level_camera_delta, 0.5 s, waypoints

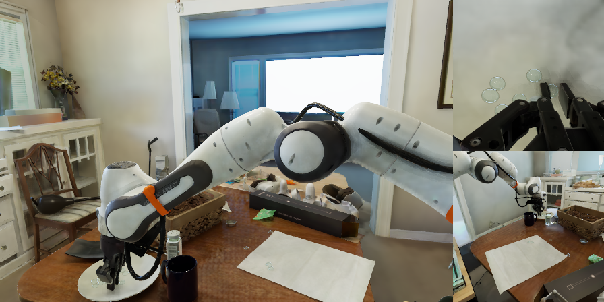R -315 507 691, -17 98 6, -15 4 -99, 14. Camera 533, 0 20 98, 100 1 0

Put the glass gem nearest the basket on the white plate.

R499491503500501499518
